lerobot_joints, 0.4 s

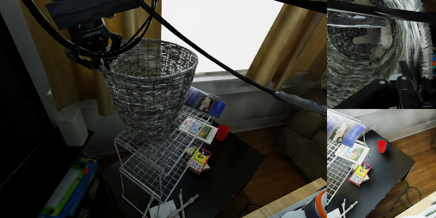R joints 90 25 -51 -81 8 92 25, 437 447 673, 5 -21 -98, -24 95 -21, 9. Camera 24 455 868, 73 -31 -61, -35 -94 5
{"j1.pos": 89.9, "j2.pos": 24.9, "j3.pos": -51.4, "j4.pos": -81.2, "j5.pos": 7.7, "j6.pos": 92.5, "j7.pos": 24.7, "grip.pos": 10}

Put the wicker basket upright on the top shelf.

{"j1.pos": 89.7, "j2.pos": 25.0, "j3.pos": -51.5, "j4.pos": -81.0, "j5.pos": 7.9, "j6.pos": 91.8, "j7.pos": 24.4, "grip.pos": 0}
